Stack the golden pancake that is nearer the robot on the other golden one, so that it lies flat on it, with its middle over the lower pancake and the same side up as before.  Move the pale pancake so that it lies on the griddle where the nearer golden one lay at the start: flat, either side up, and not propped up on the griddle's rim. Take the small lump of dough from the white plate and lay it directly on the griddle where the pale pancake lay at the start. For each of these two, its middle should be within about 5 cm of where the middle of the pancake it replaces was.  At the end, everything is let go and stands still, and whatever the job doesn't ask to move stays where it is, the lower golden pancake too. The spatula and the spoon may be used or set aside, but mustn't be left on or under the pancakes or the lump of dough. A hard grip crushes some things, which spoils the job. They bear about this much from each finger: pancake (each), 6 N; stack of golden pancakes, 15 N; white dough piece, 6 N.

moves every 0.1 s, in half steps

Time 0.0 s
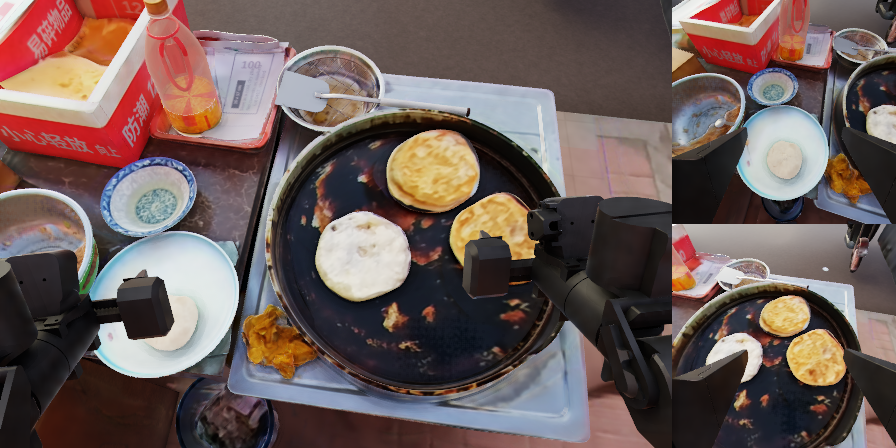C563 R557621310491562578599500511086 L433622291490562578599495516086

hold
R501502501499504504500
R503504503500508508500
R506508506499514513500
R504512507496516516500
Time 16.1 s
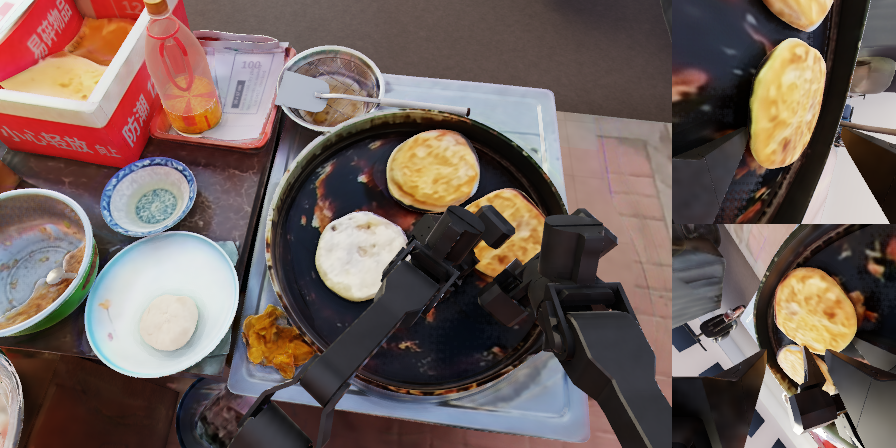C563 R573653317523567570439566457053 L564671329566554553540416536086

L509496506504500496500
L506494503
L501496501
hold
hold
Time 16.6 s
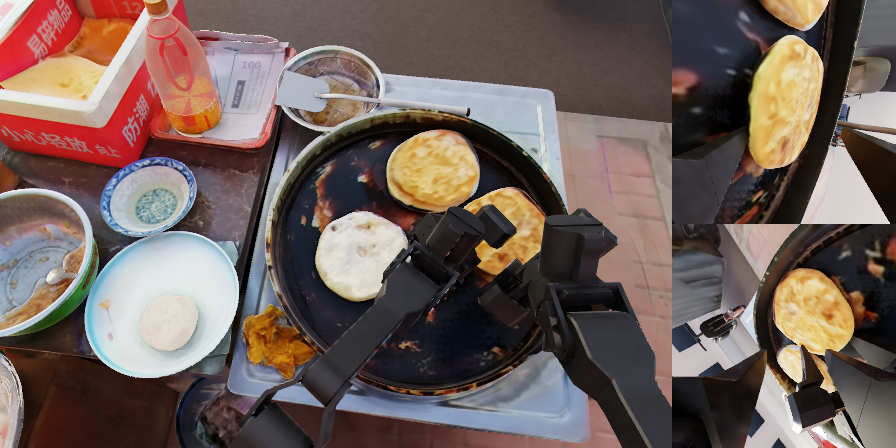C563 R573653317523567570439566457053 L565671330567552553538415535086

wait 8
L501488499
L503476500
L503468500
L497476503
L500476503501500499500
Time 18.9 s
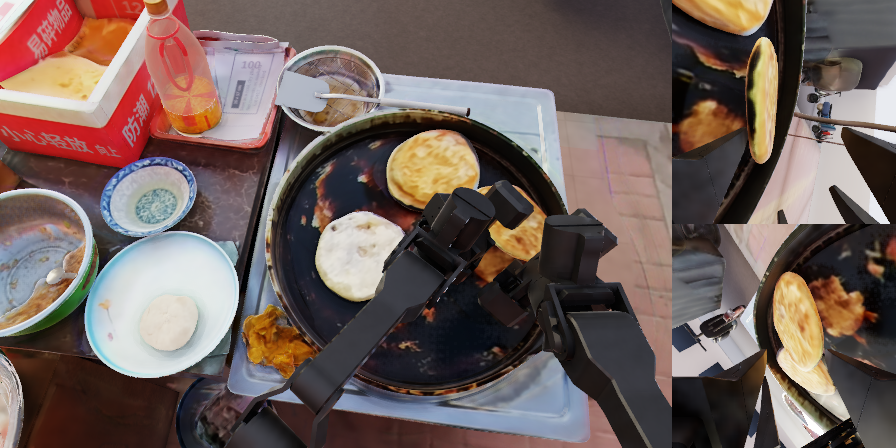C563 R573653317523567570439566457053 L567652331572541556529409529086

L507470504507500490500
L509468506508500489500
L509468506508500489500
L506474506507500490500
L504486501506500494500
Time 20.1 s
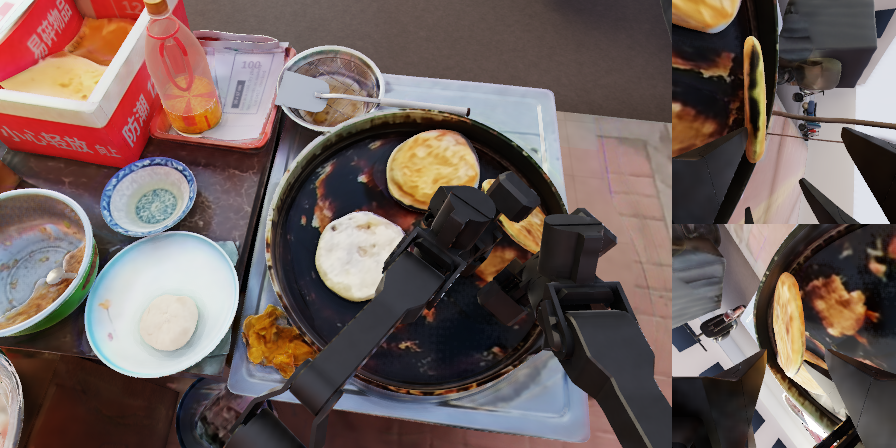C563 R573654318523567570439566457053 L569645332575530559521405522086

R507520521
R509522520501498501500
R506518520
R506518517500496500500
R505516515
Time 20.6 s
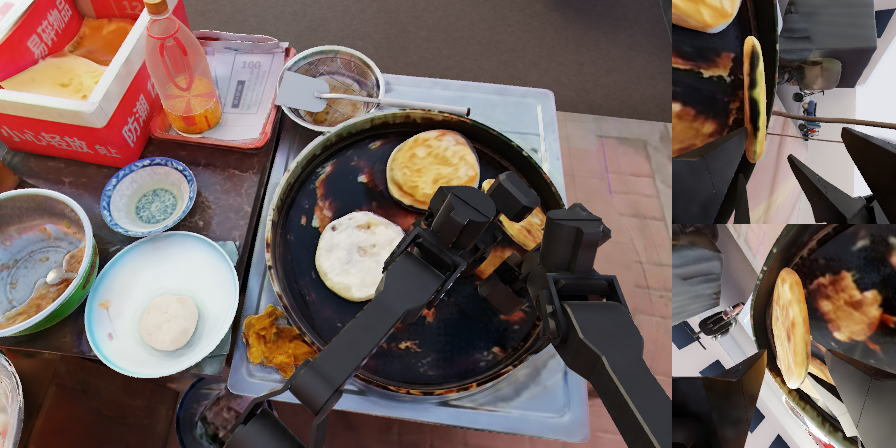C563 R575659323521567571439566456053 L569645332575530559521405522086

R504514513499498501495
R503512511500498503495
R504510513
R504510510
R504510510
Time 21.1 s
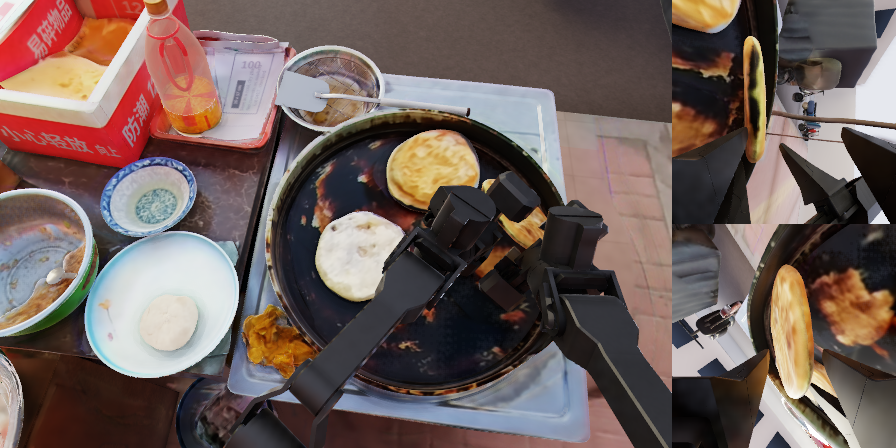C563 R576661326520567572439566456048 L569645332575530559521405522086

R503508508
R503506508501498501500
R502506507
R502506507
R502508507
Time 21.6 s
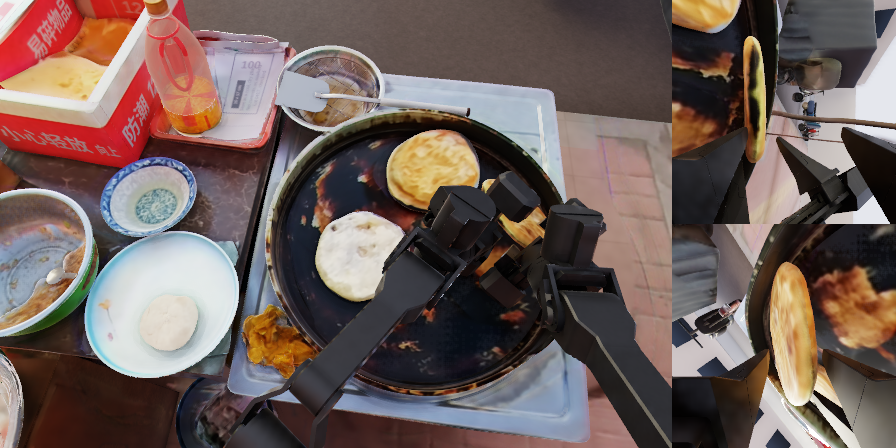C563 R576663327519567572439565456048 L569645332575530559521405522086

R503506506
R502506507
R502506507
R503506508501498501500
R504506507
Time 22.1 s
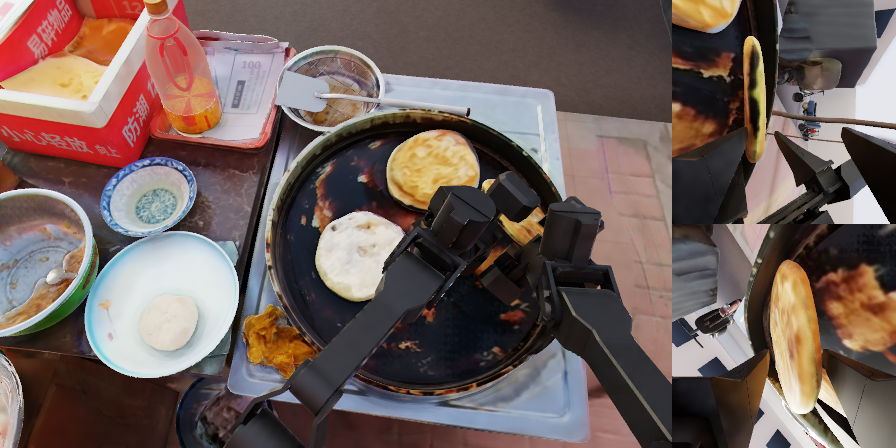C563 R577664329518566573439565456048 L568645332575530559521405522086

R503508506
R501508504
R501504501500500500495
R500502500500500500495
R503500500500500500495
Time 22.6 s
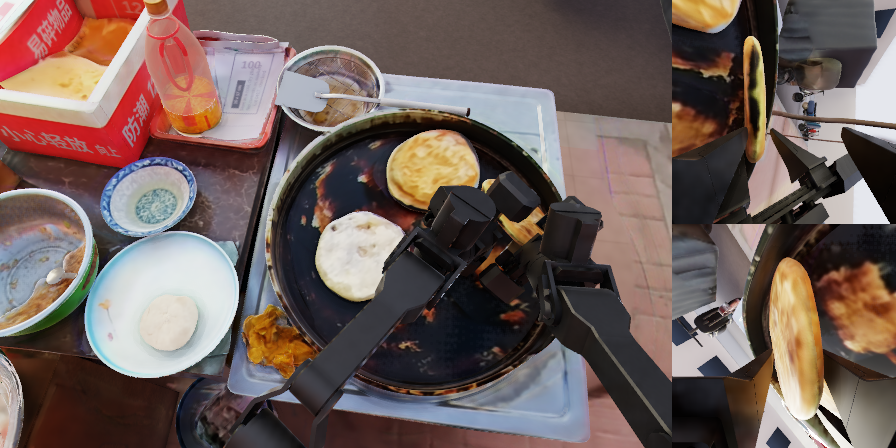C563 R577665330518566573439565456041 L569645332575530559521405522086

R500502500499500499495
R500500500500500500495
R500500500500500500495
R500500500500500500495
R500500500500500500495
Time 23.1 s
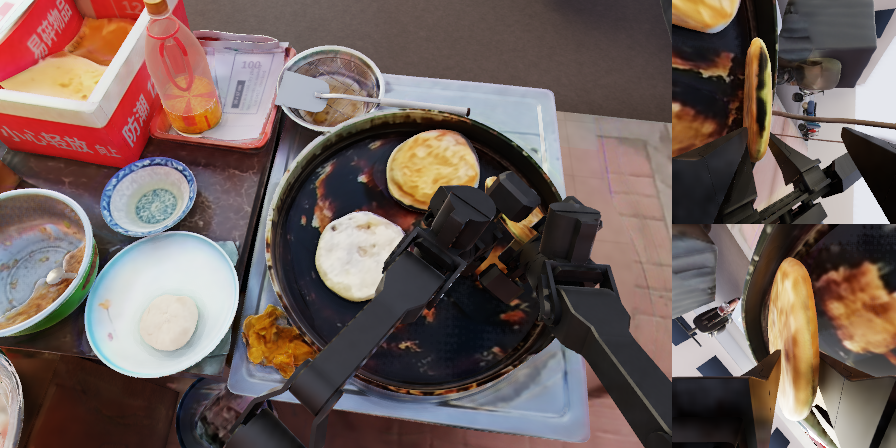C563 R577666330518566573439565455029 L568645332575530559521405522086

R500500500500500500495
R500500500500500500495
R500500500500500500495
R500500500500500500495
R500500500500500500495
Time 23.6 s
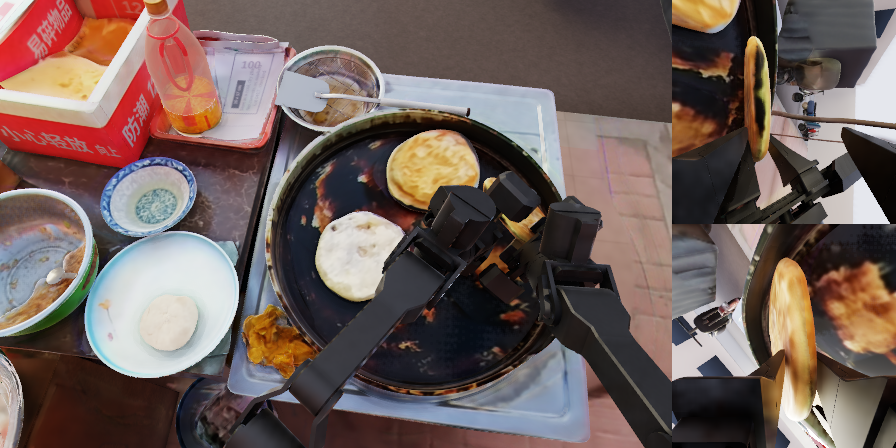C563 R577665330518566573439565455020 L569645332575530559521405522086

R500500500500500500495
R500500500500500500495
R500500500500500500495
R500500500500500500509
hold
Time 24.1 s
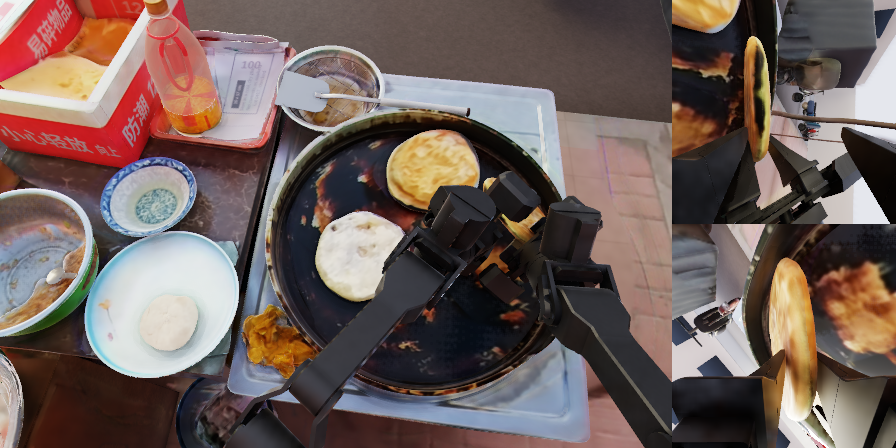C563 R577665330518566573439565455019 L569645332575530559521405522086

hold
hold
L489498506499498501500
L455496521496492504500
L407498538492486511500
L357496553488478516500
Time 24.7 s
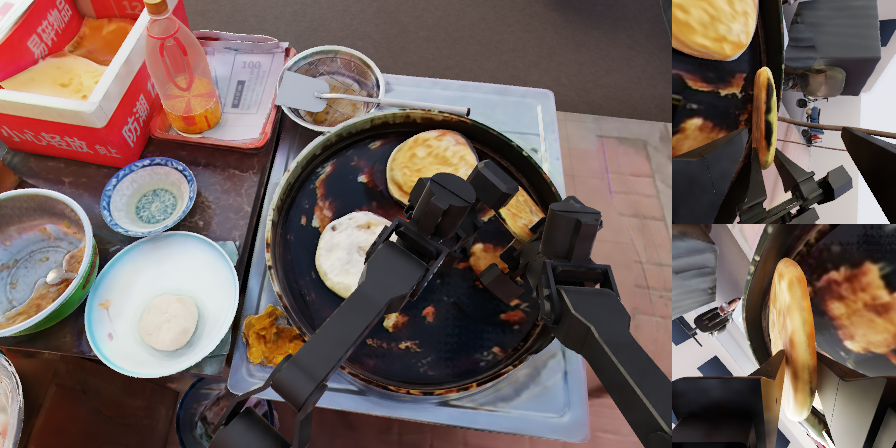C563 R577665330518566573439565455019 L557644337570536562523407528086

L316496553485470519500
L281498539481466520500
L256502517478462520500
L240504488474460522500
L235512455472460520500
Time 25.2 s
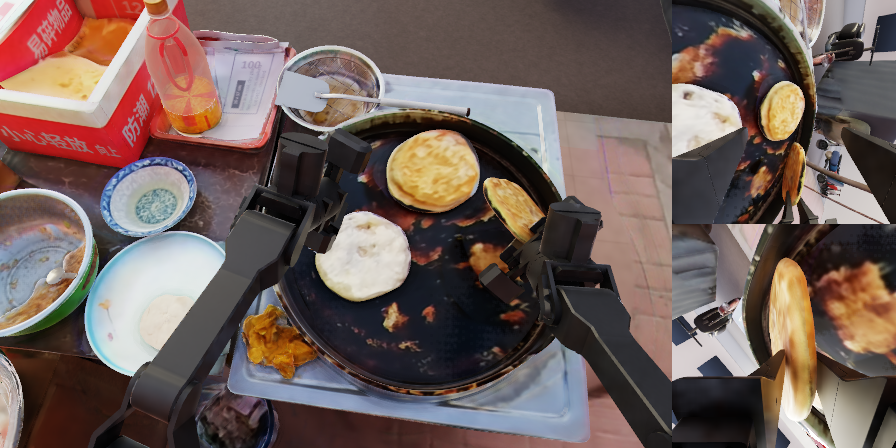C563 R577665330518566573439565455019 L499643342540558571526419552086

L243518421469460520500
L261526394468460516500
L290530369466460512500
L321534357469464509500
L356536355470468508500
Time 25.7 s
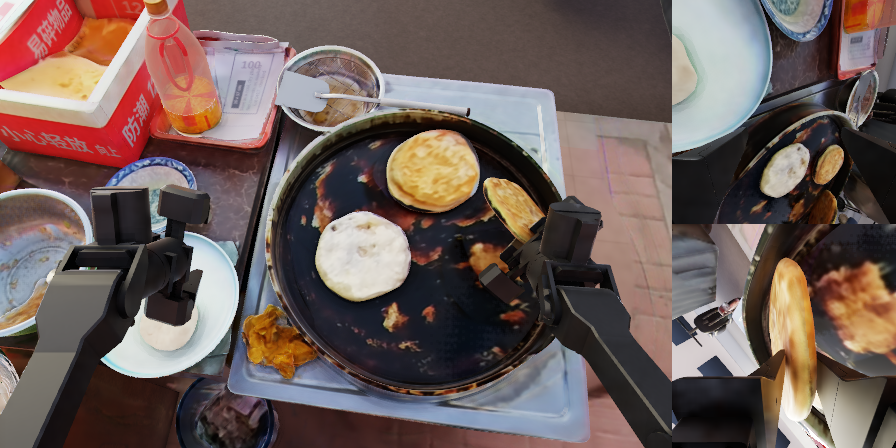C563 R577665330518566573439565455019 L445648314510579561513439578086

L392536365473472505500
L420530384479476502500
L448524413486484500500
L471516447492492500500
L491508478
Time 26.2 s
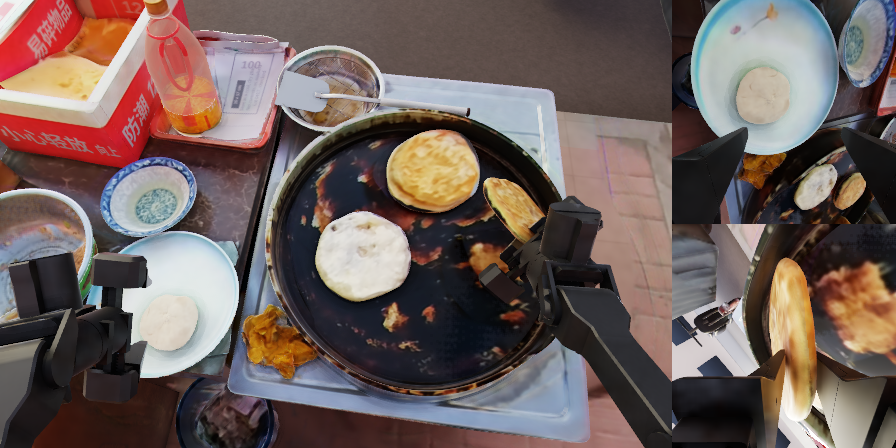C563 R577665330518566573439565455019 L429653292500587550501450587086

L499502496
hold
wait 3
R499498501503496497500
R493490504508488489500
R485476507518476476500
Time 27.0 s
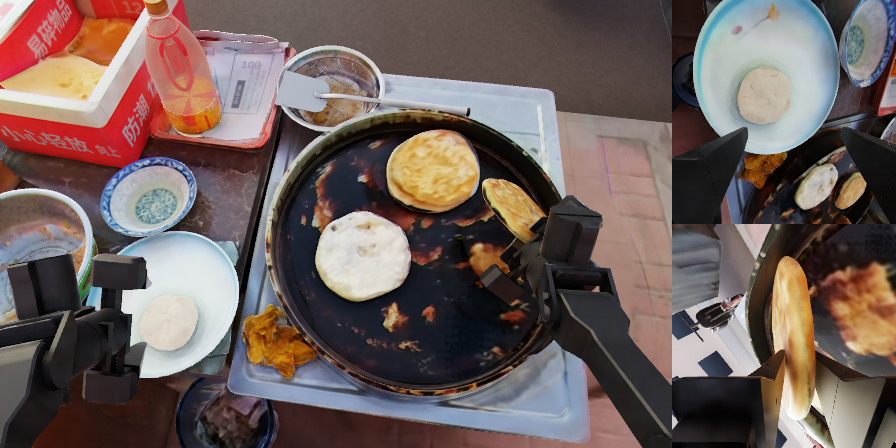C563 R577664330518563576445570455019 L429653292500587550501450587086

R476464510526468464500
R470454508532464456500
R470448502535466453495
R472444495535470453495
R476448491532474456495
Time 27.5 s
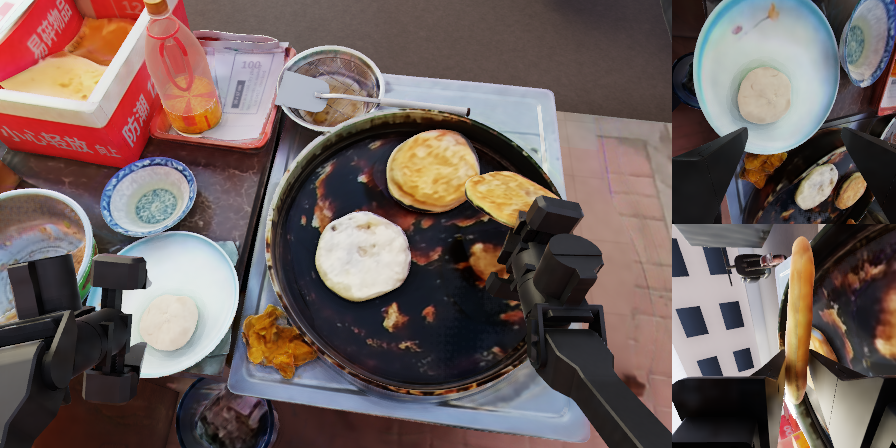C563 R571653332511535593488594467017 L429653292500587550501450587086

R479456488528482463509
R487472490517490477500
R496486496508496491500
R499494499
hold
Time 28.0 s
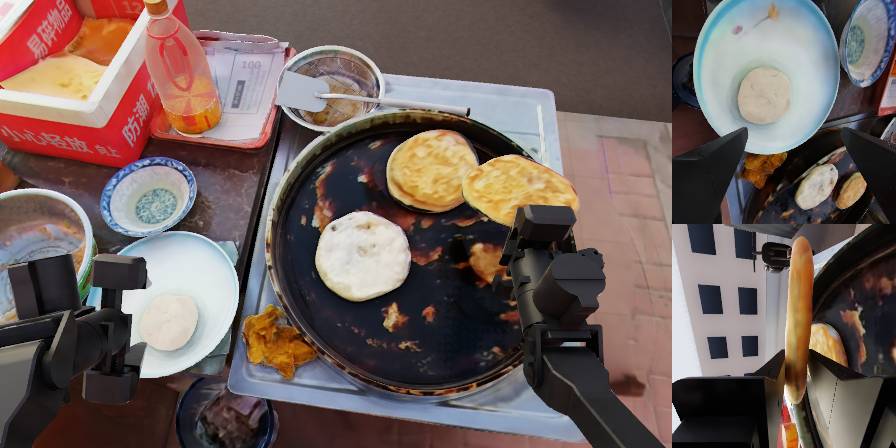C563 R569649331509524597503597476017 L429653292500587550501450587086

hold
hold
hold
R496498510
R481498534500496500500
R459502566499490501500
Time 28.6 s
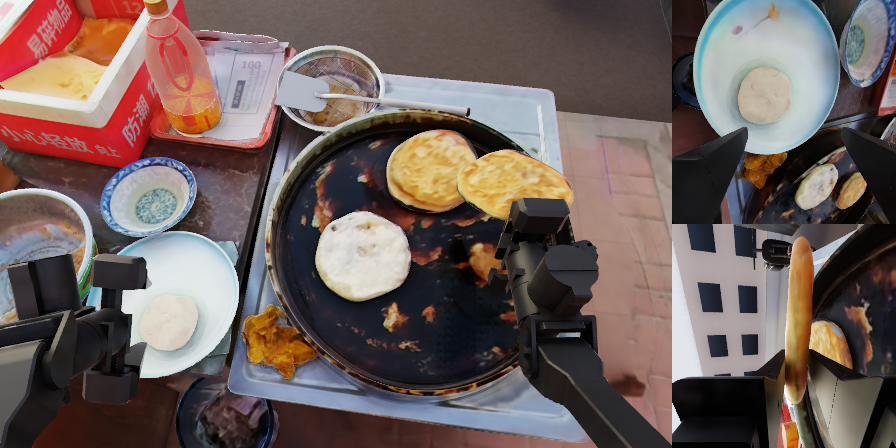C563 R566649335507524597504597476017 L429653292500587550501450587086

R438512590497488503500
R427522602497488503500
R418532602497486503500
R421538590497488503500
R430538569497490503500
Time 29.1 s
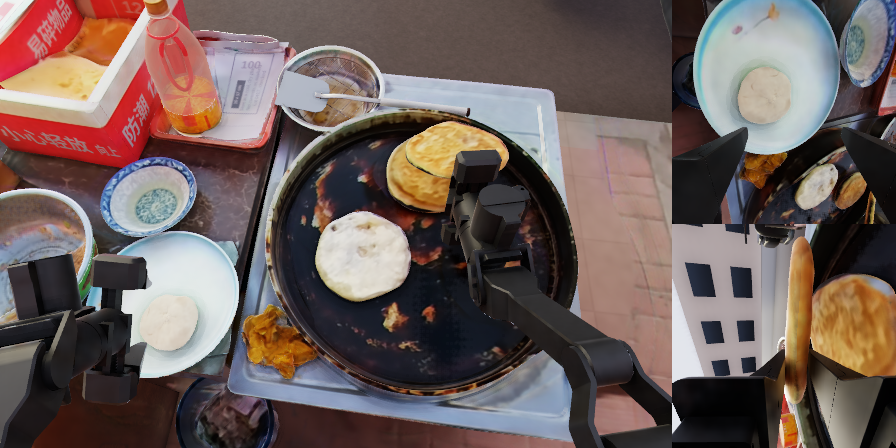C563 R548657358495527596504596473017 L429653292500587550501450587086

R454528542499492501500
R481510517
R496500504
hold
hold
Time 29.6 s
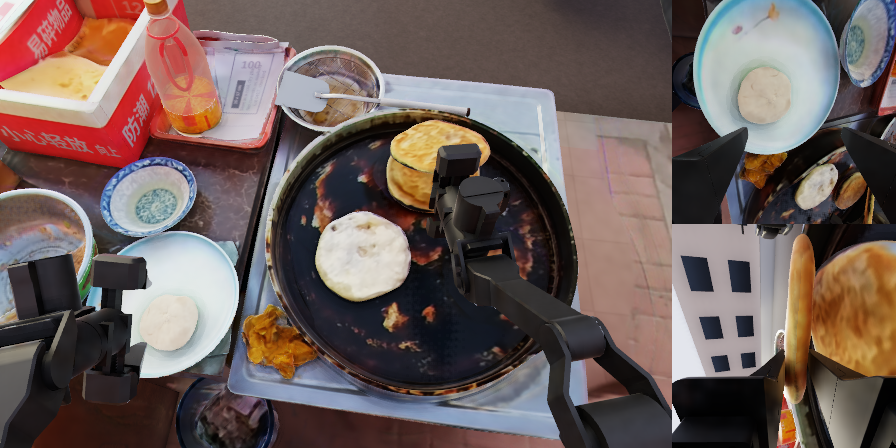C563 R544660362493527596504596473018 L429653292500587550501450587086

hold
R501512504
R500522506
R497532506
R500526503
R503520500483502503514
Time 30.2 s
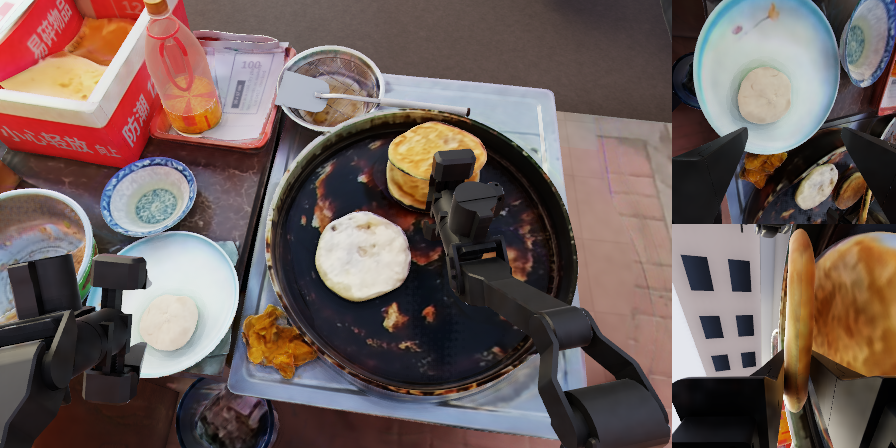C563 R543664363492529596504596472021 L429653292500587550501450587086

R503518497468504505508
R501522501462504502523
R500528506465502499517
R497522506474500498515
R498512490486498500513
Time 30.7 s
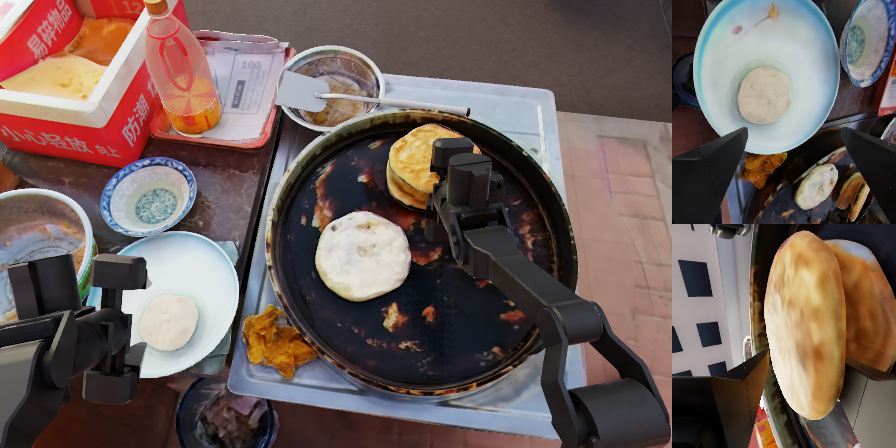C563 R544669362495552585503585448052 L429653292500587550501450587086

R501502476492498500516
R499498469494500500507
R499498469494500500500
R501500467494500500500
R502498472494500500500
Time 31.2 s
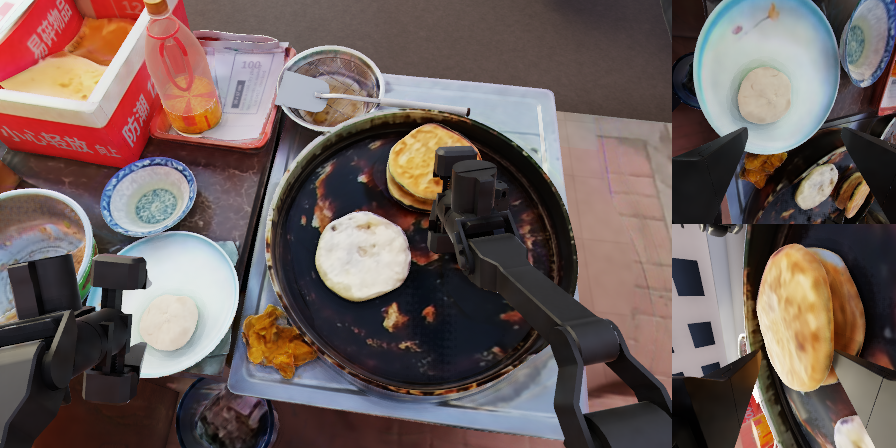C563 R544668355495556583503583444063 L429653292500587550501450587086

R501490479494500500511
R500478483494500500511
R500474486494500500506
R500474486
R498486490
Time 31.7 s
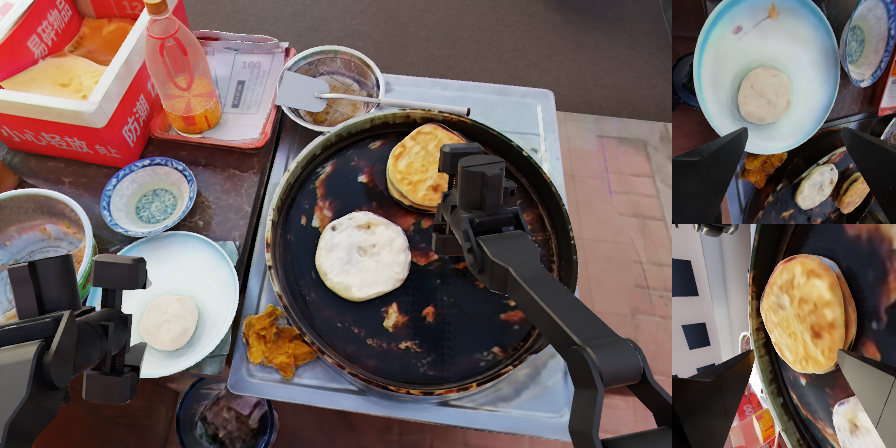C563 R545662352495558581503581442075 L429653292500587550501450587086

R498486490497498500511
R500480489496500499511
R500474486496500499506
R500476486496500501500
R500486492
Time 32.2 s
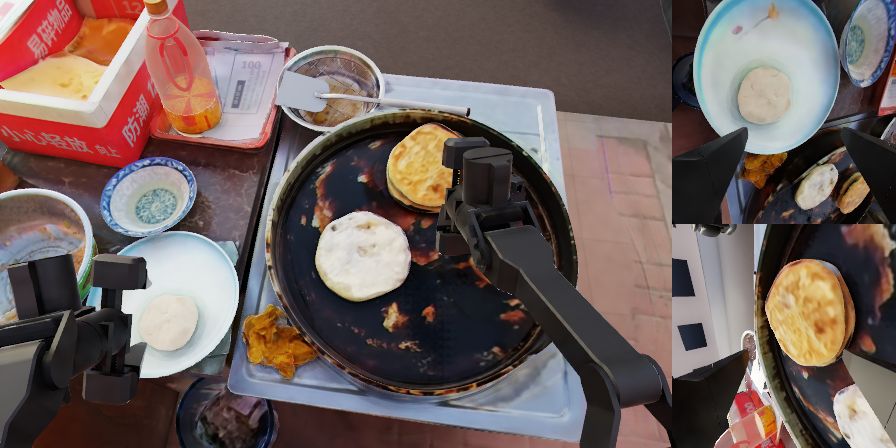C563 R545657350495560580503580440086 L429653292500587550501450587086

R497498494
hold
R500504497
R497502497
R499504499
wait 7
R500500500499498499500
R497500500499496496500
R493502502497492492500
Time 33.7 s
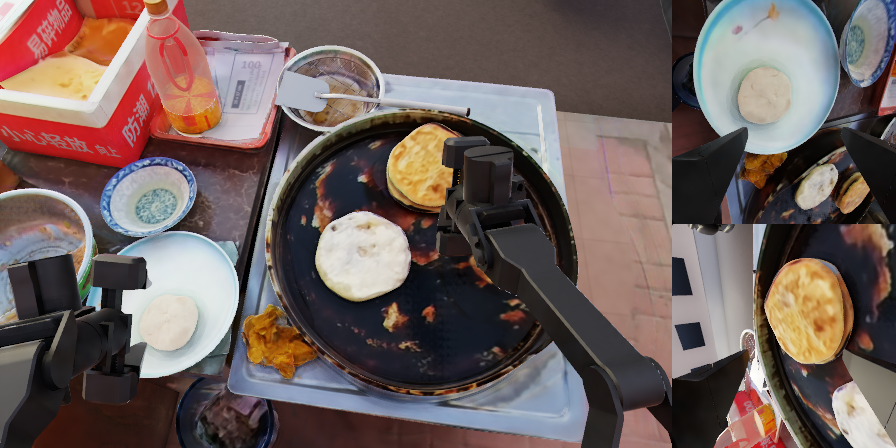C563 R545657349494561579505579439086 L429653292500587550501450587086

R490504502497488486500
R484504502497482483500
R482506502495478482500
R479506502494476477500
R475508500494472475500
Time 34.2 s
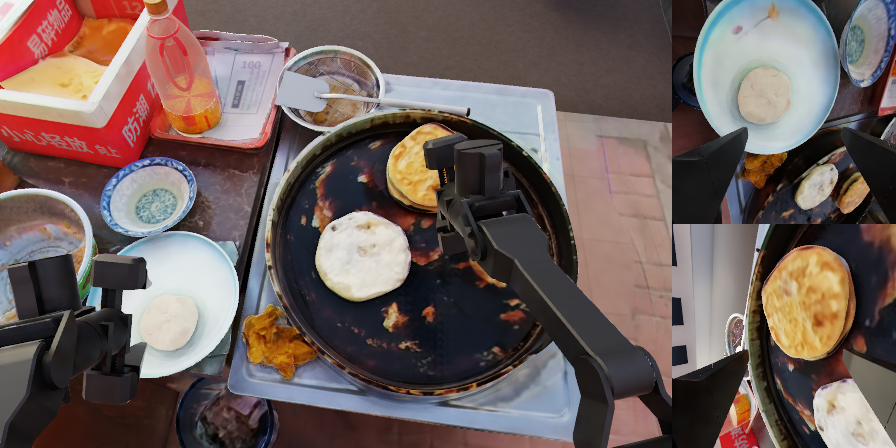C563 R541658349491566575528574438086 L429653292500587550501450587086

R472508500494468472500
R473508499492464470500
R472508498492462470500
R469510498494458469500
R467510496494456466500
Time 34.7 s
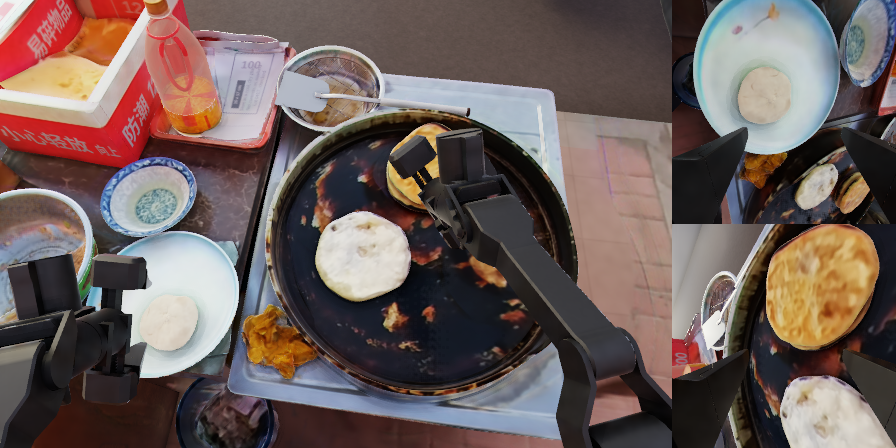C563 R535660349486573567564558450086 L429653292500587550501450587086

R466508495494454466500
R466510492494452466500
R466510489495448468500
R464510488495446468500
R466510486495446468500
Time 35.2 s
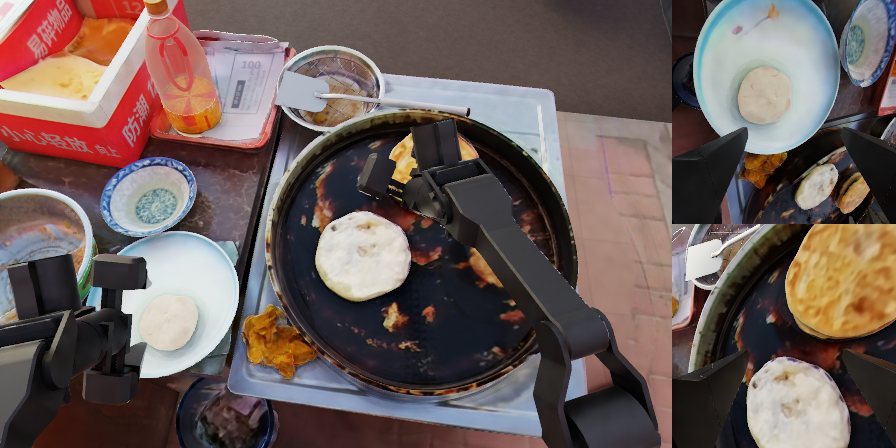C563 R527662348480581555592534483086 L429653292500587550501450587086

R466508486495446470500
R466510484497444472500
R467508482498442473500
R469508481497442475500
R469506481497442477500
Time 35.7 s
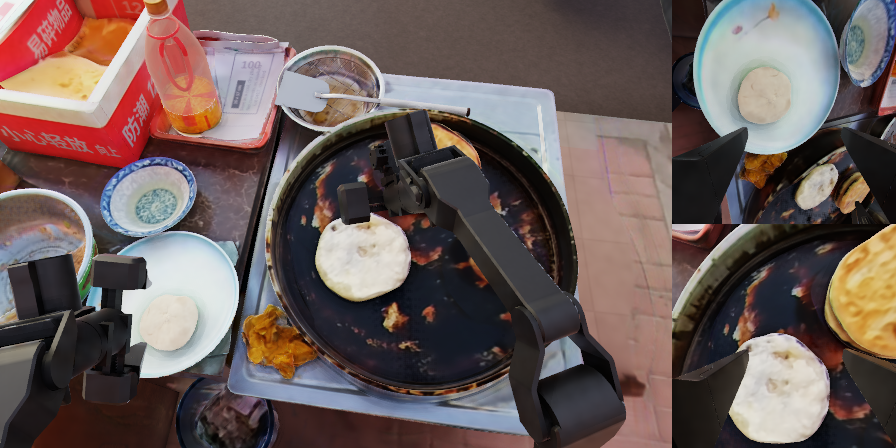C563 R519664344476588541595512529086 L429653292500587550501450587086

R470506479498444479500
R471506478500446480500
R474504478500448483500
R476502479498448484500
R477502478498450487500
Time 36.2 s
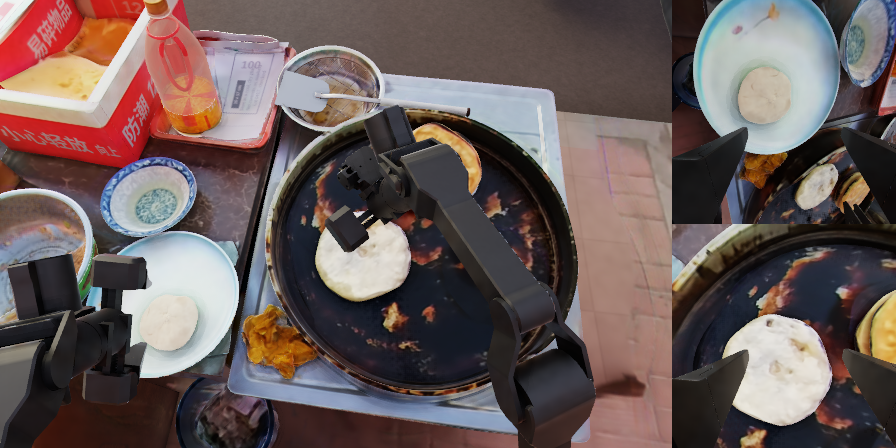C563 R511664340473592528573500569086 L429653292500587550501450587086

R478504479500454489500
R481504479500458492500
R483502481500462492500
R486502483500466492500
R488502486500470494500
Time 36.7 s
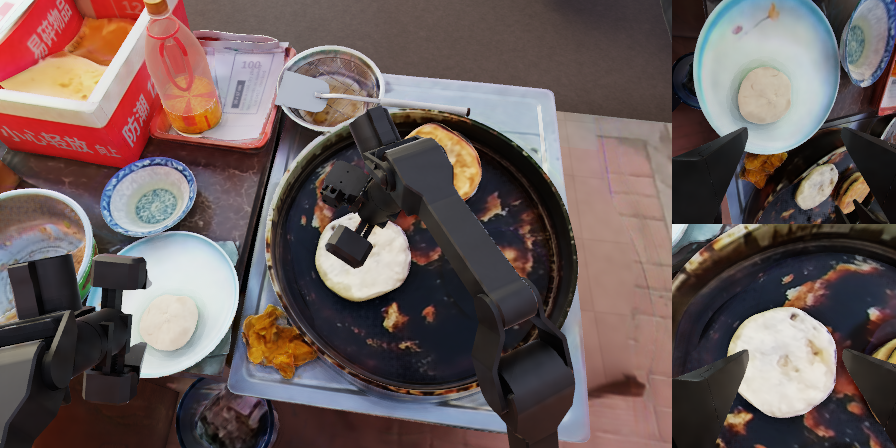C563 R506665336472594518546497589086 L429653292500587550501450587086

R490502487500474497500
R490500490500480497500
R493500493500486497500
R497500494500492497500
hold
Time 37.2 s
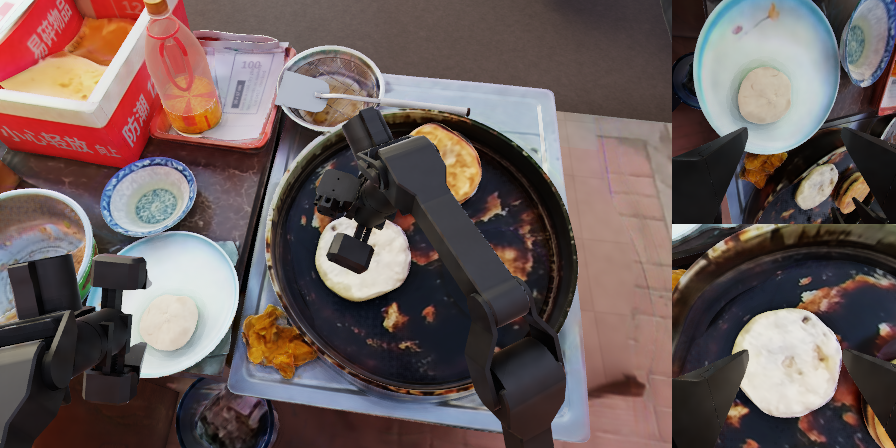C563 R504665334472595514534496594086 L429653292500587550501450587086

hold
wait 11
R482516507501500504500
R438544524504500513500
R406570529505498518500
R418562521502498516500
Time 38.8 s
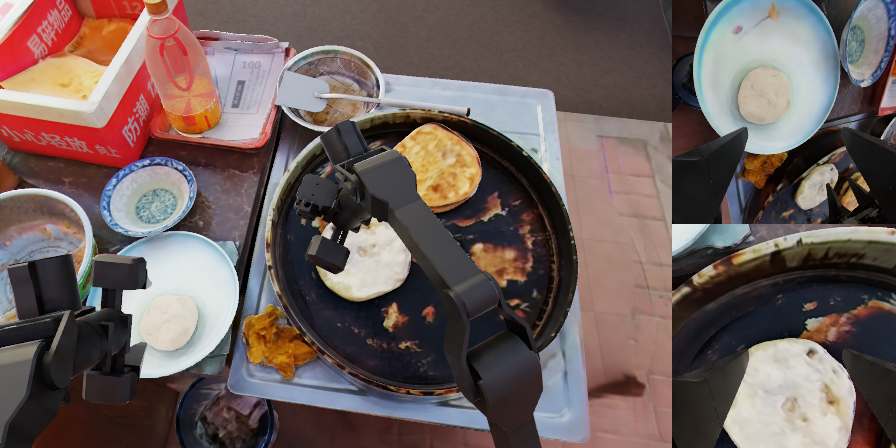C563 R492675337465592516533496594086 L429653292500587550501450587086

R462528511502500507500
R493502504
hold
hold
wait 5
R499512499500500497500
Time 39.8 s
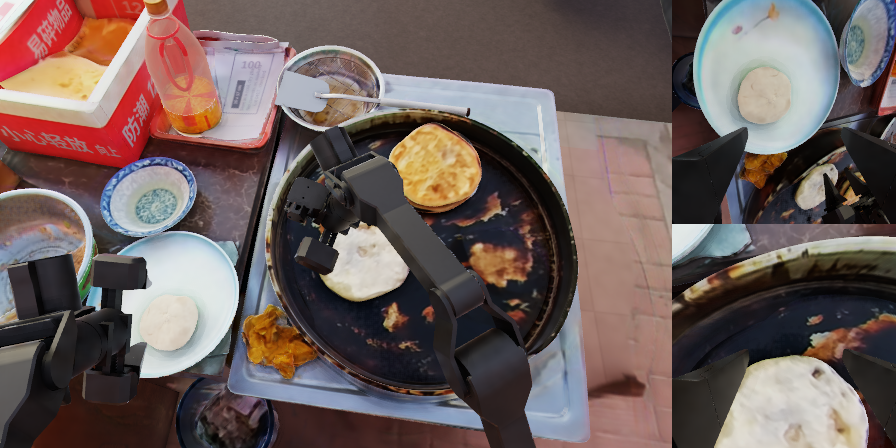C563 R489677338463591517533496594086 L429653292500587550501450587086

R499526499497500494500
R501532499498500493500
R503532500498500493500
R501530499498500493500
R500522500
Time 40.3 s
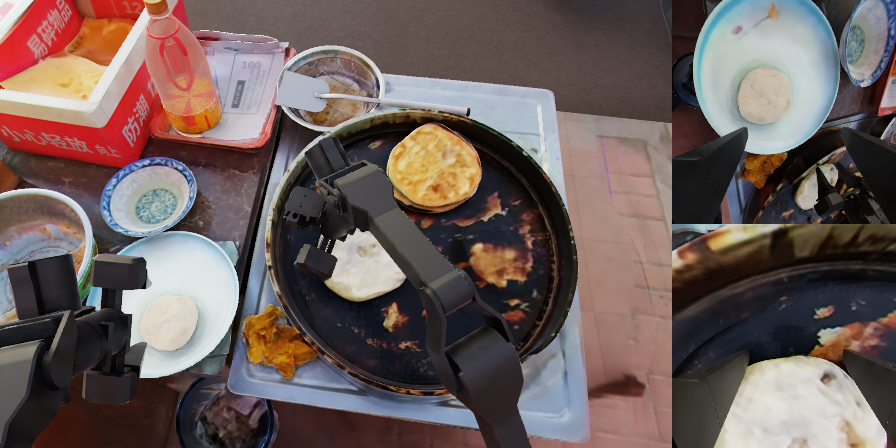C563 R490684338468594515533496594086 L429653292500587550501450587086

R511512497497498494500
R522506491498494493500
R528504488498492493500
R529506487497492492500
R527504490498492493500
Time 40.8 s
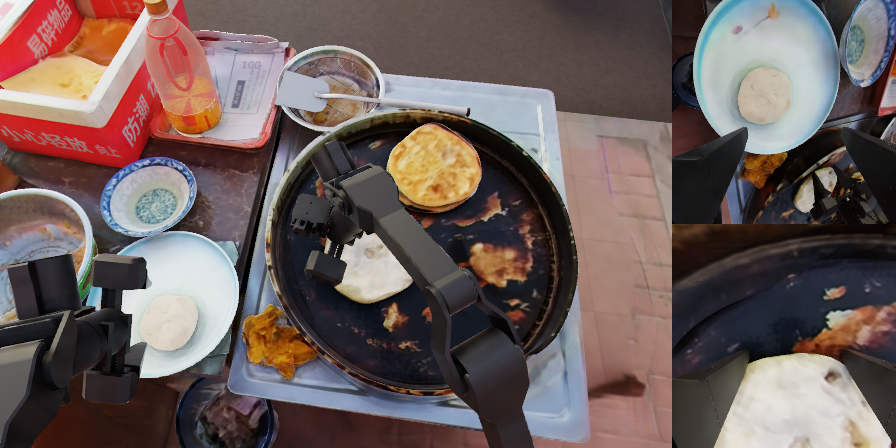C563 R494685335472595512527496596086 L429653292500587550501450587086

R528504488498492493500
R528506485498492493500
R529504487498494493500
R529504487497492492500
R528504488497492492500
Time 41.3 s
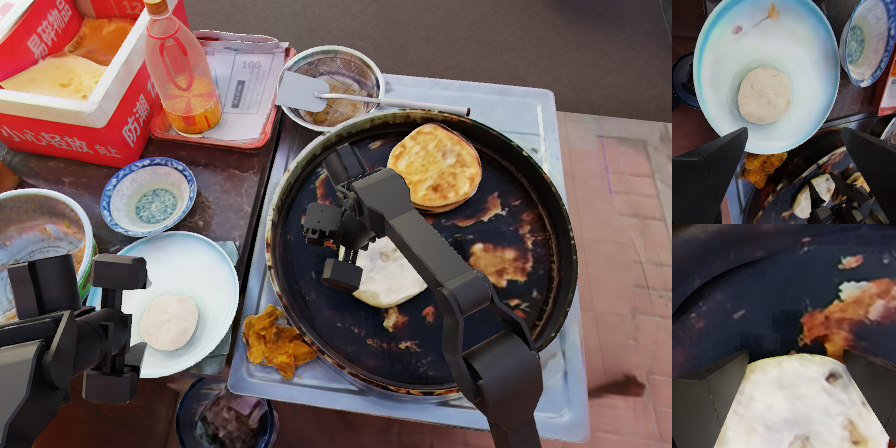C563 R501686332477597509520496598086 L429653292500587550501450587086

R527502490499492496500
R528502488499492499500
R531504488500490500500
R531504491500490500500
R530504490500490500500
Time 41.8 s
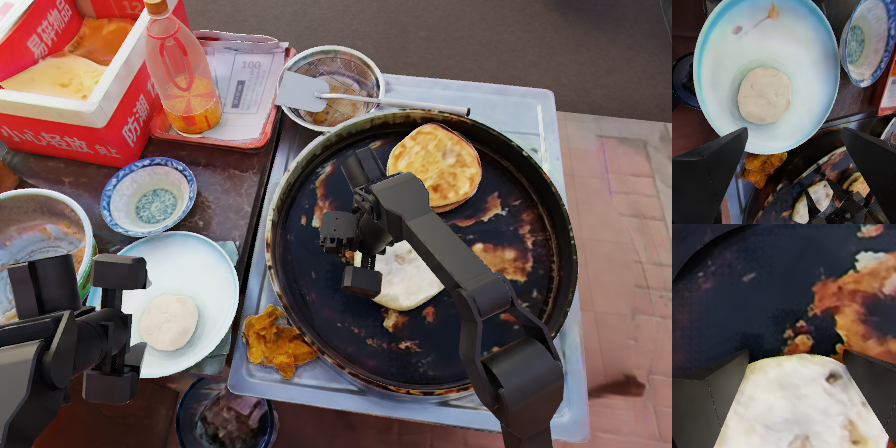C563 R507686329477597507512496599086 L429653292500587550501450587086

R530502490500490500500
R530502490500490500500
R523502494500492500500
R524502495499494499500
R525502494499492499500
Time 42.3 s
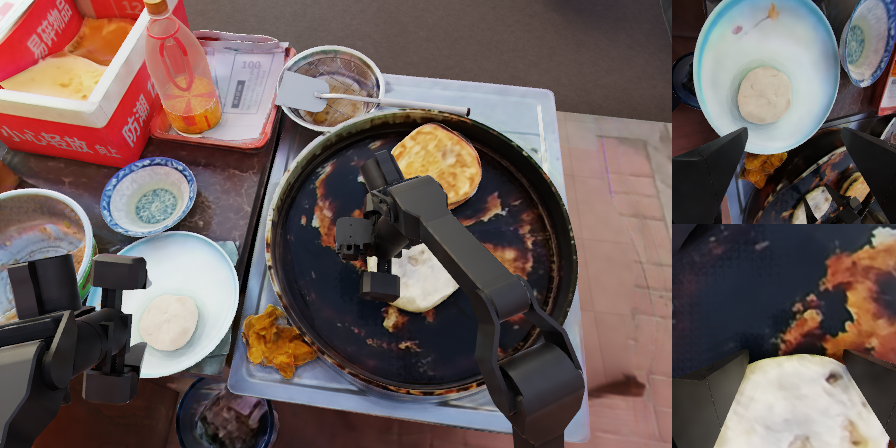C563 R513686327477597505505496600086 L429653292500587550501450587086

R531500494500490500500
R531502494500490500500
R531502494500492500500
R531502494500492500500
R531502494500492500500
